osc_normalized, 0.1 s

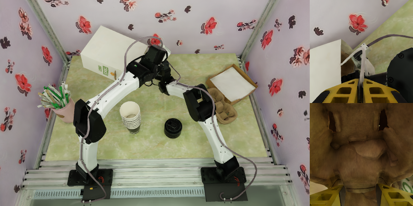R 518 128 196, 33 94 11, 2 11 -99, 34. L 472 14 282, 84 -6 -54, -40 -74 -55, 3. Camera -168 8 965, 51 0 -86, -2 -100 0

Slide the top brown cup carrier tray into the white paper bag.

[-0.008, 0.006, 0.005, 0.000, 0.000, 0.000, 0.29, -0.006, -0.010, 0.001, -0.008, 0.009, -0.024, 1.00]
